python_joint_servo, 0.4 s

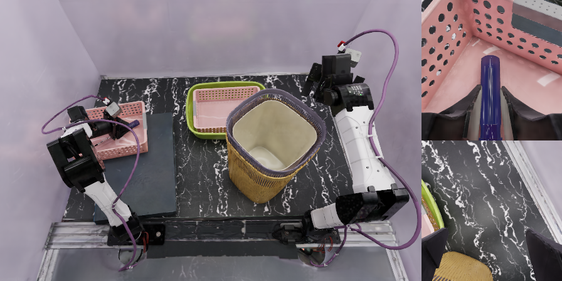R joints 5 82 97 -56 25 21, 363 -332 315, 72 -37 -59, -45 -89 0, 92. L joints 29 110 70 -25 64 66, 417 380 79, 60 -70 -39, -77 -63 -6, 23. Camera -181 25 951, 51 1 -86, -1 -100 -2
right.servo_j([0.086, 1.435, 1.687, -0.972, 0.440, 0.360])
right.gripper.move(0.092)
left.servo_j([0.509, 1.922, 1.222, -0.433, 1.111, 1.155])
left.gripper.move(0.023)

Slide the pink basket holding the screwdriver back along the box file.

left.servo_j([0.510, 1.920, 1.217, -0.430, 1.102, 1.143])
left.gripper.move(0.038)
